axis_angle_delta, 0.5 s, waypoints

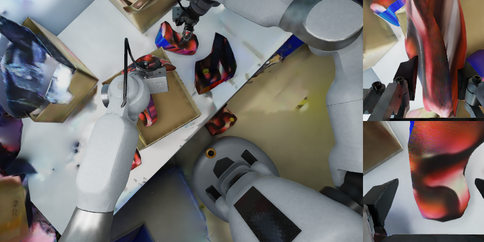R 704 -288 143, 23 32 -92, 71 -70 -7, 91. L 634 -56 269, 38 -32 -87, -69 53 -49, 36. Camera 372 -6 926, 5 -1 -100, -69 -72 -3

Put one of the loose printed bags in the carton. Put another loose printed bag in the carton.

right position: 1.4 1.5 -5.0; rotation: -0.92 -0.01 -0.38 0.2; gripper: 9.1
left position: -0.4 0.6 -7.7; rotation: 0.47 0.00 -0.88 0.9; gripper: 0.0
